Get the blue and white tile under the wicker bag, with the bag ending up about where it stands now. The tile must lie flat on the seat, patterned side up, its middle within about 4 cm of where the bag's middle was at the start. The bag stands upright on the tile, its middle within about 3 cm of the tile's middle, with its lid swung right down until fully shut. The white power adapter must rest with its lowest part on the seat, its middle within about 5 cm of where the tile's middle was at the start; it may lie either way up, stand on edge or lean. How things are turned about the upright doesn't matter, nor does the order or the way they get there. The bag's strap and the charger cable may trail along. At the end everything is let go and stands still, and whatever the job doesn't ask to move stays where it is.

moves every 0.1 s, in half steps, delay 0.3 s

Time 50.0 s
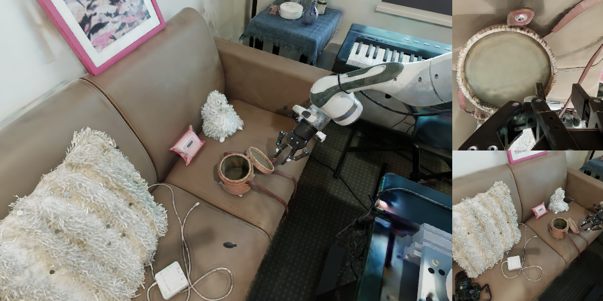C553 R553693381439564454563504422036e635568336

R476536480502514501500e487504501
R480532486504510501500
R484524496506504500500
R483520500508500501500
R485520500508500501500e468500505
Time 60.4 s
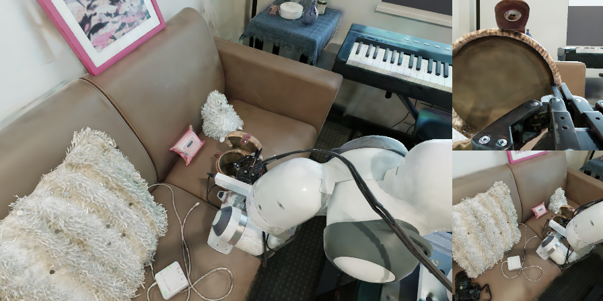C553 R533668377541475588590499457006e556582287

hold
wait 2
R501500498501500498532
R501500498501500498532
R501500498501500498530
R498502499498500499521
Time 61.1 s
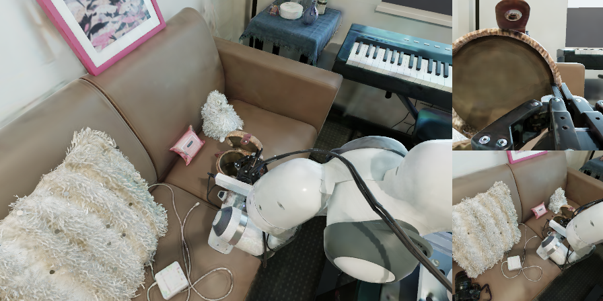C553 R533668377541474587590499457007e556582287

R498504499498500499513
hold
hold
hold
hold
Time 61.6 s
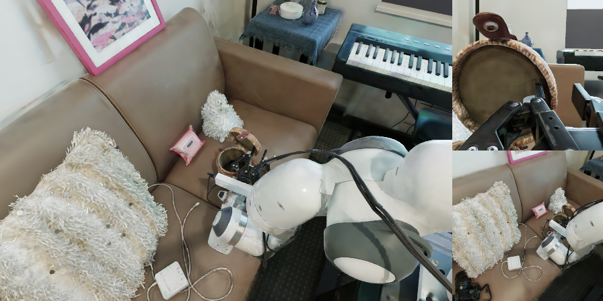C553 R533667377541474587590499457037e556582287

hold
hold
hold
hold
hold
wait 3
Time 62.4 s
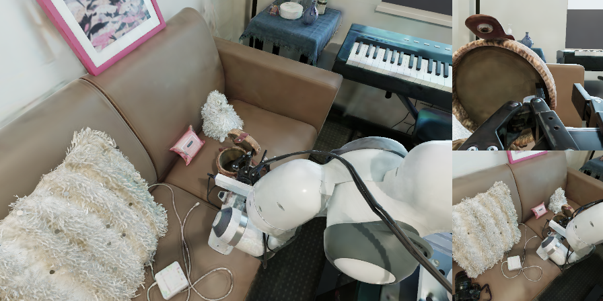C553 R533668377541474588590498457037e556582287

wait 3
R492502493493506506500
R483504483485514511500
R473506470476520518500
R464504460467526524500
R460506459464530527500
R461506461461530528500
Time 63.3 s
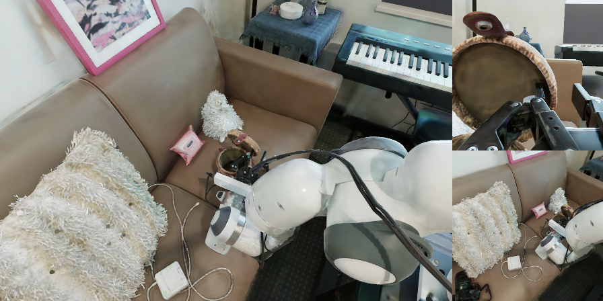C553 R531670374547482587588499452037e555580287

R457514462461522528500
R455524461461514528500
R454530458462508526500
R454532454465504523500e489444513
R453528451465502523500e488436515
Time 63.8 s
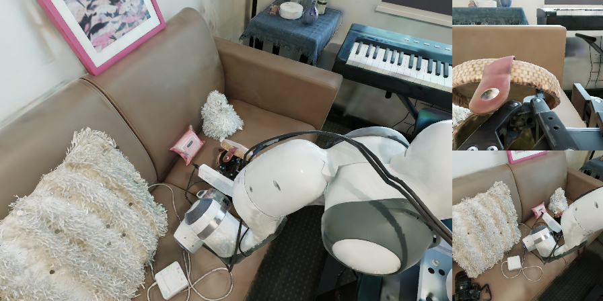C553 R522672368558508581581501441037e553574288

R451522449465500525500
R448516445465498525500
R449512444463498524500
R456496448460500525500
R464482456460500525500
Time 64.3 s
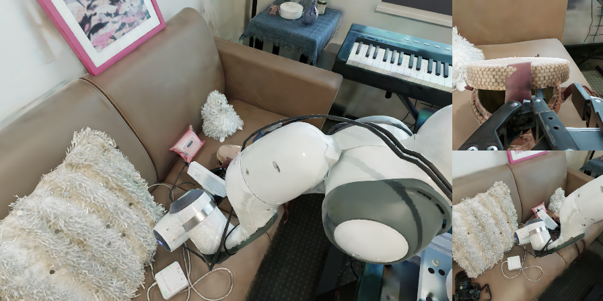C553 R511680360556535575580502440037e552567290

R479476466469500520500
R485462468466500521500
R486454464463498522500
R489454463463498522500e529380552
R494450465469498520500e531388547
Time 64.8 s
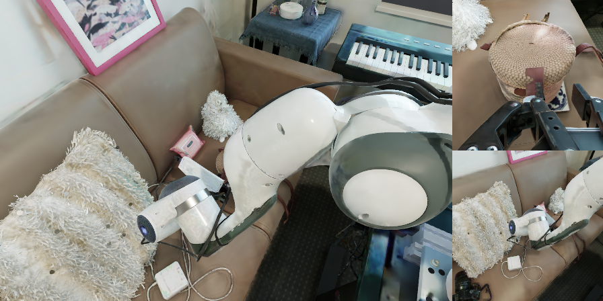C553 R501681354548558566580502439037e553556296

R507458472480498512500
R515468474488498504500
R518482475494496500500
R518488477
R514490480
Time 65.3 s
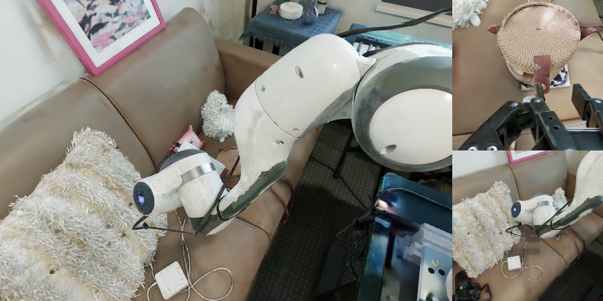C553 R497675352540574554579502439037e556544302

R512486485
R508486490
R507488494
R506494496
R504500500
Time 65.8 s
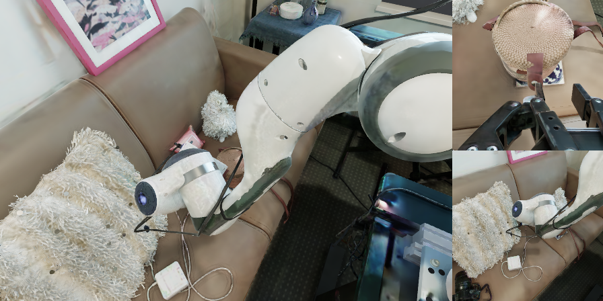C553 R498675349540574554580500440037e556541303

R502504501
R499506502
R497504503
R495504502
R495504502
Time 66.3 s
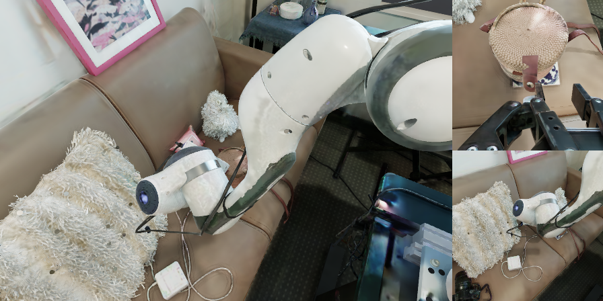C553 R500673348540575553580500440037e557539304

R495504502
R497504501
R497504501
R498504499
R498504499
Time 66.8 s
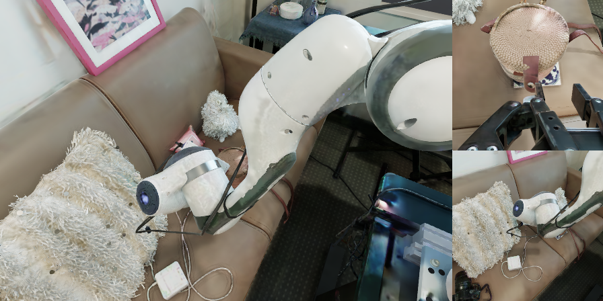C553 R499673349540574554580500440037e557539304

R498504499
R498504499
R497504501
R497502501
R495500502
R495500502
R497500501
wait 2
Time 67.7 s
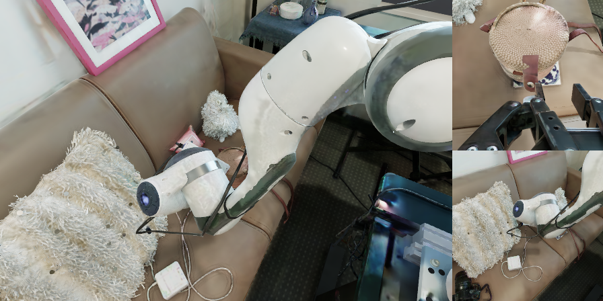C553 R499674349540574554580501440037e557539304

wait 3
R500498511500510506500
R500496522499520513500
R500496532498534521500
R504500540496542526500
R504502540495546530500
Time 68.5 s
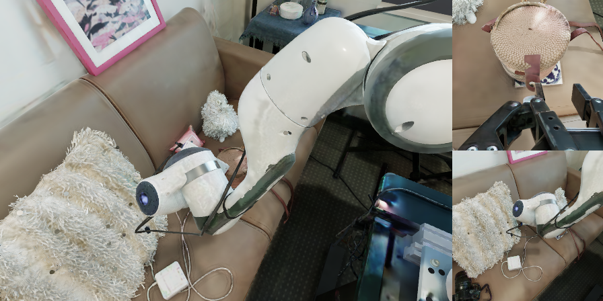C553 R498674350539575554579503438037e558540305

R504504540495548530500
R501504535495548530500
R499504534494548532500
R496504531496548533500
R498504532496550533500
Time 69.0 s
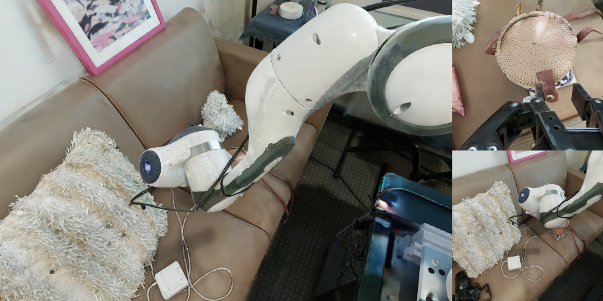C553 R499672359539581544559515421037e561540309

R498502532494550532500
R496502531494548532500
R495502528494548532500
R496504526496548531500
R496506522496548531500
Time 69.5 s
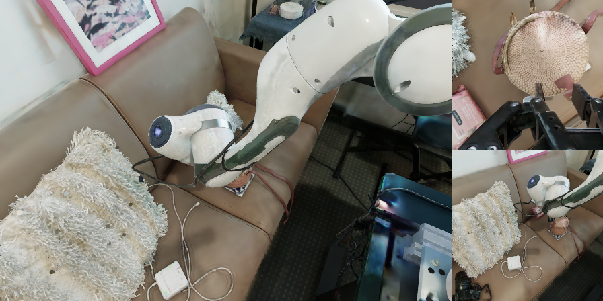C553 R498672368533589533527525407037e566540315

R494506521496548533500
R495508524494548532500
R495510528494548532500
R495514535494548532500e522510520
R493516540496548533500e521518517
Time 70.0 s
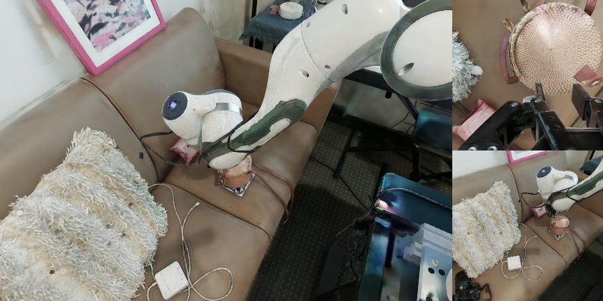C553 R498672373524593526498527404037e571541319

R491522544496548531500
R493526546499548530500
R493530545499548530500
R493530540500544528500
R495524530498534523500
